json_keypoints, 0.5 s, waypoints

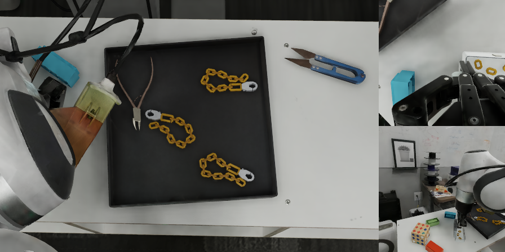R 627 213 24, 8 -5 -100, -85 51 -10, 2. Camera 448 5 858, 22 2 -98, 1 -100 -2
{"arm": {"points": [616.9, 219.6, 143.0, 636.1, 207.8, 24.7, 617.4, 219.0, 22.5]}}

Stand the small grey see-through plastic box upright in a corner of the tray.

{"arm": {"points": [607.9, 185.4, 190.3, 623.8, 171.4, 71.8, 608.9, 184.7, 69.9]}}
